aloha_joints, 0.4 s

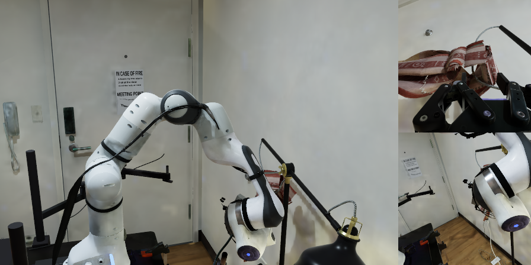R joints -1 36 -24 -127 110 76 -48, 591 31 223, 55 83 12, 24 -29 92, 57. Camera -24 -1216 850, 26 93 -26, 96 -27 0
[-0.012, 0.635, -0.413, -2.214, 1.917, 1.323, -0.829, 0.65]

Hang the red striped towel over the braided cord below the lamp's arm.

[-0.066, 0.529, -0.474, -2.349, 1.809, 1.223, -0.867, 0.65]
